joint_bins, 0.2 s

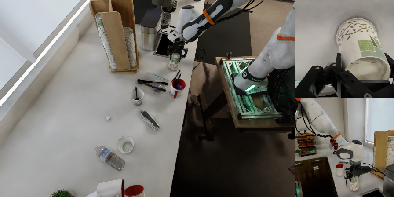R joints -24 15 1 -132 20 146 -115, 487 -176 82, 6 18 -98, -96 27 -1, 68. Camera 695 539 857, 0 -45 -89, -100 1 0

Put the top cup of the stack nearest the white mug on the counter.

128 128 128 128 128 129 127 202
